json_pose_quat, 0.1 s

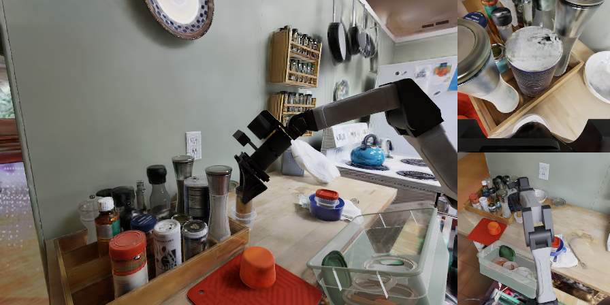R 443 363 101, 41 57 -71, 82 -58 0, 47. Camera 60 764 336, 74 -65 -19, -66 -75 1
{"arm": {"position": [0.443, 0.363, 0.101], "rotation": [0.174, -0.821, -0.426, -0.338], "gripper": 0.047}}

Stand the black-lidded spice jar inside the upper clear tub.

{"arm": {"position": [0.441, 0.360, 0.084], "rotation": [0.171, -0.829, -0.423, -0.323], "gripper": 0.042}}
